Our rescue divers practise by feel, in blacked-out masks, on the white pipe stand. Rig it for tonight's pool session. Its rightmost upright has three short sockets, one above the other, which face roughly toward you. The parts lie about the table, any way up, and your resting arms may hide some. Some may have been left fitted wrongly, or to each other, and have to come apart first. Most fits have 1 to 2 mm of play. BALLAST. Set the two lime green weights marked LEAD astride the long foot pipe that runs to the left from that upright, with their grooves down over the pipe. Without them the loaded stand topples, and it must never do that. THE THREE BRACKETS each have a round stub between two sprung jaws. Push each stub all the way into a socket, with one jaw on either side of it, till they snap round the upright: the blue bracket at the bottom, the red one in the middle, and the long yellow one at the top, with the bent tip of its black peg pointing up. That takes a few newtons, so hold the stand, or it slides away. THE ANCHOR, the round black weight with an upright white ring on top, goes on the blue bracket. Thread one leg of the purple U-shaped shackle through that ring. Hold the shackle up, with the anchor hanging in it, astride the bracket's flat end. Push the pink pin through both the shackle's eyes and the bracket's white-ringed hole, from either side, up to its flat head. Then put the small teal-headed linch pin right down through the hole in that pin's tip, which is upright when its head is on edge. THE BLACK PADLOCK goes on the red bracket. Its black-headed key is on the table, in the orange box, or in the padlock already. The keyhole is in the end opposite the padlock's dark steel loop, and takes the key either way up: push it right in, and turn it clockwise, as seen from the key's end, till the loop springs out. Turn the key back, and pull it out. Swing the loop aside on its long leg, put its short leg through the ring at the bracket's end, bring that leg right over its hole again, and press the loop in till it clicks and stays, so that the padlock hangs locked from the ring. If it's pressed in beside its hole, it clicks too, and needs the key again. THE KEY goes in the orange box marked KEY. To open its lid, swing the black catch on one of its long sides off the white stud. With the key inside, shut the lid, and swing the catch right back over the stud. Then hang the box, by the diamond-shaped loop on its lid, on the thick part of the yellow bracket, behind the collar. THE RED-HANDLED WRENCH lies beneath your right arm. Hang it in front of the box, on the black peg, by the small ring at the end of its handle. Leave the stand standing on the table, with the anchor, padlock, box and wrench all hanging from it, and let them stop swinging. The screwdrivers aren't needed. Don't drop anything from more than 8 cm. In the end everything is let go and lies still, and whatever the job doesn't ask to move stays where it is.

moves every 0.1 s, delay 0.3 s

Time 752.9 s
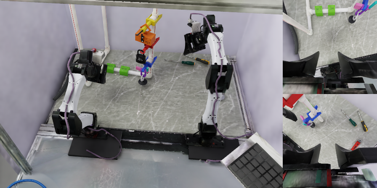C547 R569722532455573552585516551056 L445736497524570568595499468069

R535548498483507492500
R535547497483508492500
R535547497482508492500
R535547496482508493500
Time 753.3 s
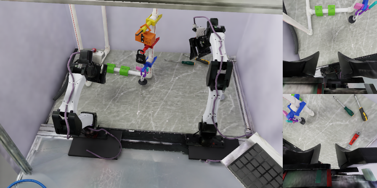C547 R579733534465582546590516541056 L445736497524570568595499468069

R536545496482508493500
R536541497484509493500
R536536499485509492500
R535535499486509492500
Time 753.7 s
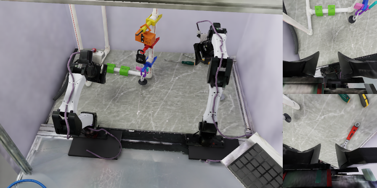C547 R590746534475590535594515529056 L445736497524570568595499468069

R535535499485509492500
R535537497484510493500
R536537496484510493500
R534535494484510493500
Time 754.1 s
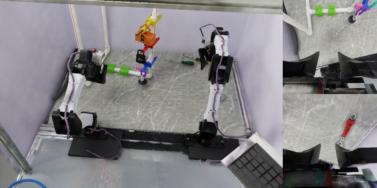C547 R601756536485595527598510520056 L445736497524570568595499468069

R530532493485509494500
R523524492487507495500
R519520491488506496500
R515517490489506497500
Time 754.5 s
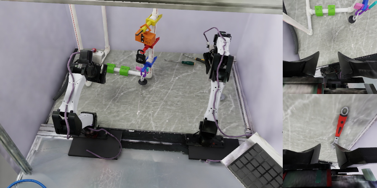C547 R611767538494598516599504510056 L445736497524570568595499468069

R513515490490505498500
R511515489490505499500
R509513489490504499500
R508512489491504499500
